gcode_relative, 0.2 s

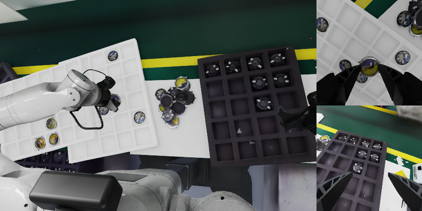R 263 -415 146, 54 20 -82, 38 -92 2, 89. L 293 212 83, 9 3 -100, -63 -77 -7, 53. Camera 143 -197 865, 15 27 -95, 4 -96 -27

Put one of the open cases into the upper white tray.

T2 G91 G1 X2.1 Y54.0 Z0.7 A0.0 B1.2 C2.8 S36.0
